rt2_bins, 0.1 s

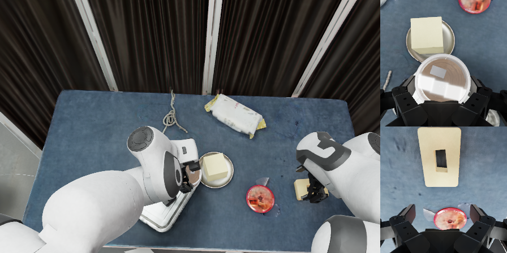R 397 -348 95, -2 28 -96, -100 -8 0, 85. L 403 24 131, 7 -33 -94, -97 -23 0, 80. Camera 68 -2 1124, 45 2 -89, 5 -100 0

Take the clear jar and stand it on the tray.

0 130 115 123 113 126 130 0 130 136 117 127 128 131 136
